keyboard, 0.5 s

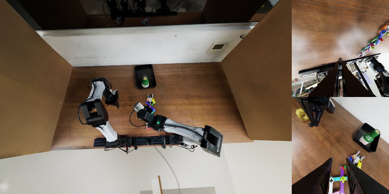R -49 745 202, -42 62 66, 69 -24 68, 32. L -238 797 246, 36 87 -34, 93 -29 24, 7. Camera 910, -1 93 37, 100 1 0

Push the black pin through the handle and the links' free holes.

R> d1 x1 L> d72 f8 w2 k7 q10 l4 x7
